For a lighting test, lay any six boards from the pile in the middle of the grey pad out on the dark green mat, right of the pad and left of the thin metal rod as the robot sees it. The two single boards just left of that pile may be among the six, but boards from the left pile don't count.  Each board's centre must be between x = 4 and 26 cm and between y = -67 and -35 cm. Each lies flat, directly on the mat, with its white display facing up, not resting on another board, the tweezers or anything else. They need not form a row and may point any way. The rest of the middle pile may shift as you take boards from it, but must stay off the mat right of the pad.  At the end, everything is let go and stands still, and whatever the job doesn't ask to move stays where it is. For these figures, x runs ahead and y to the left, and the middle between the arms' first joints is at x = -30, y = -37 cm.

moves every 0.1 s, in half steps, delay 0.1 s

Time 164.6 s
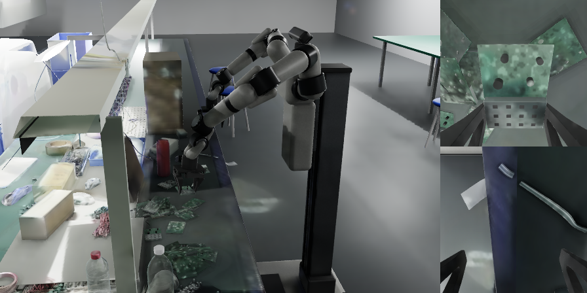C520 R490677796501600498401501487090e560574813 L469692649490599497594510532054e535584632

L492506572500526496504
L492508574500530496490
L492508574500528496493
L492506572500528496493
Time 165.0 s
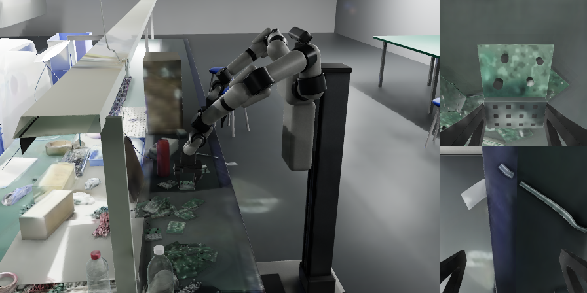C520 R490677796501600498401501487090e560574813 L468693663492600499599508514054e531585637

L490506569500528496493
L490506567500526498490
L490508567500528498490
L492510570500530496490e479520528
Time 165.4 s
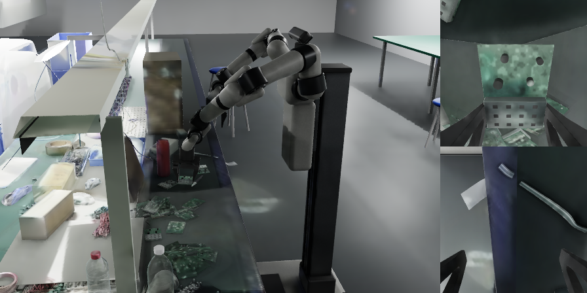C520 R490677796501600498401501487090e560574813 L466694676493600500600507496054e527587643

L494508566500526496490e481520526
L494508574501526494504
L495514576501528494500
L496512572500526496490
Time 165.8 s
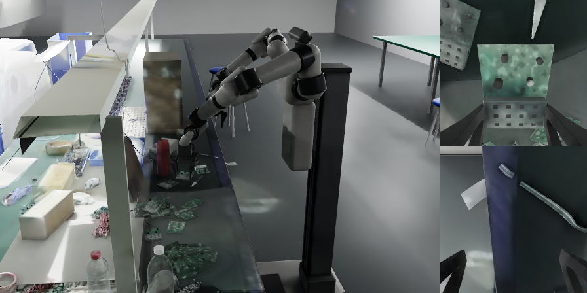C520 R490677796501600498401501487090e560574813 L463695688494600499597505477054e523589650

L498510572501526494490
L494510574501528494490
L494508572502526496490
L498516574500528496490
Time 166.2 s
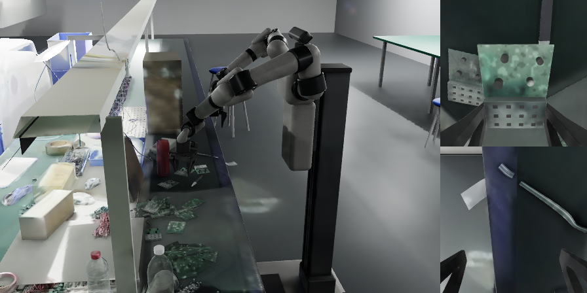C520 R490677796501600498401501487090e560574813 L461696702496600500592503461054e520592658

L496520570501528494490
L499518562501522494504
L503526547500514496500
L503536530500510496490e494538517
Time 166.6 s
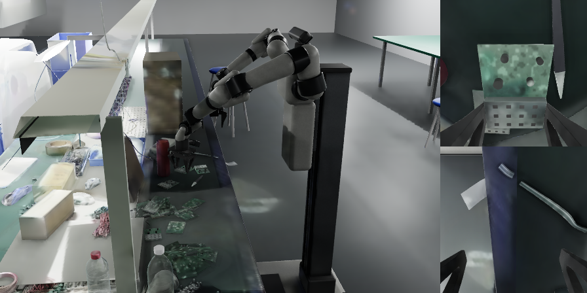C520 R490677796501600498401501487090e560574813 L459699712498600499585502448054e518597665

L505536523502508496490e497538512
L509524513502504496490
L507518509
L504520504
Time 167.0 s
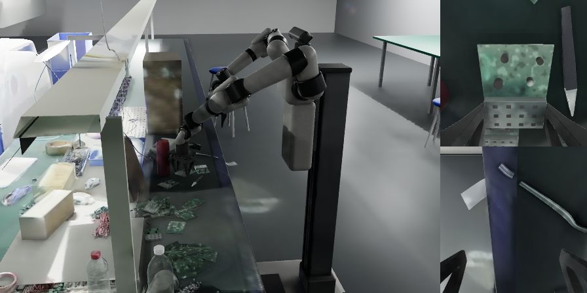C520 R490677796501600498401501487090e560574813 L460704714499600500584501446054e517601667

L504522504
L503516506500504498504
L503514506500504500490
L505514507500502498493
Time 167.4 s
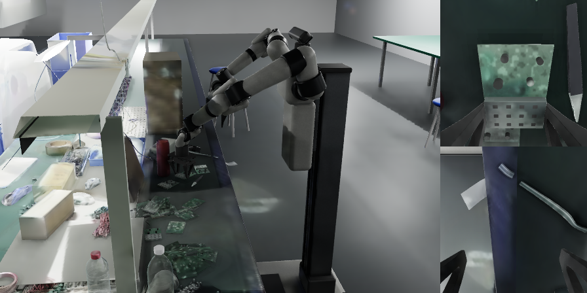C520 R490677796501600498401501487090e560574813 L460706715499600499583500445054e517603668

L506516505502502498493
L504512502500502498493
L504512504
L504512504
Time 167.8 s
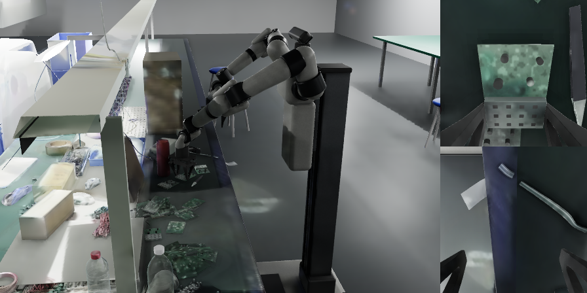C520 R490677796501600498401501487090e560574813 L459708714499600499583500445054e517604669

L506510505502502498521
L506506505502502500521
L504504502500502500514
L504504504
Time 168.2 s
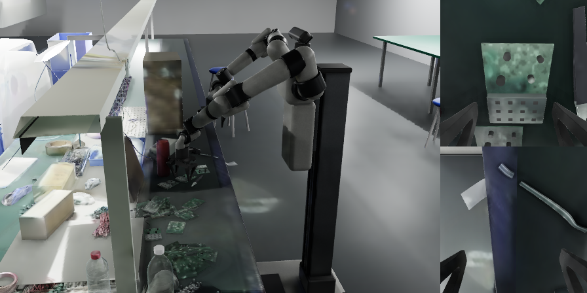C520 R490677796501600498401501487090e560574813 L460709715499600500583501445073e517605669

L504504502
L504504502
hold
hold
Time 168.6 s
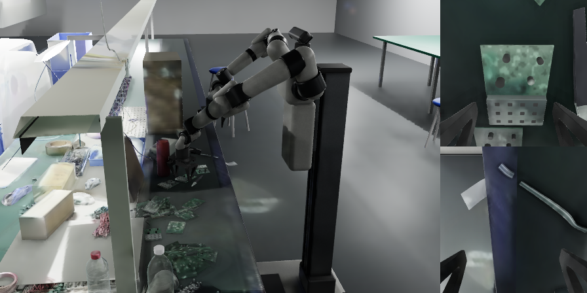C520 R490677796501600498401501487090e560574813 L460709715499600500583501444073e517604668

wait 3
L500474498
L500450496
L510426465500498500500
L513418425498494504500
L513438405498492504500
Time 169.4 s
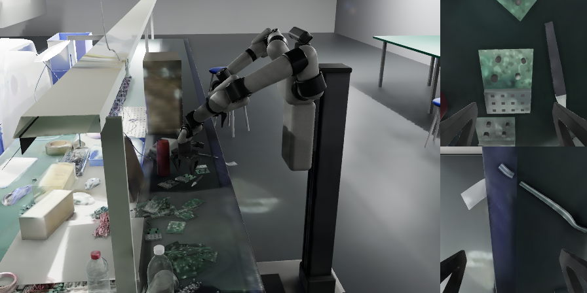C520 R490677796501600498401501487090e560574813 L465699712502600501582499443073e518597662

L508454412498494504500
L516462429
L511472459502498502500
L511482457
